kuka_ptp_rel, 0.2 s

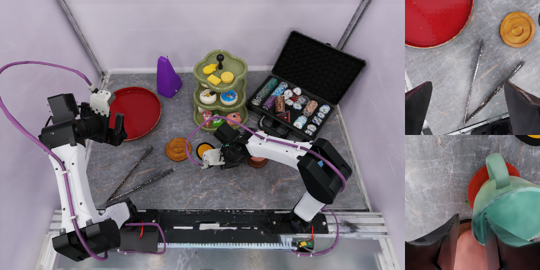R joints 47 96 60 -41 -1 -58, 234 -88 48, 14 18 -98, 95 26 18, 30. L joints 20 61 75 -67 26 30, 241 329 271, 66 -24 -71, -34 -94 0, 86. Camera -163 5 954, 49 4 -87, 2 -100 -3

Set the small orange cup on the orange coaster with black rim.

R: PTP_REL {A1 0.02, A2 -0.50, A3 0.73, A4 -1.10, A5 0.00, A6 0.02}
R: GRIP(30.2)
L: GRIP(87.0)
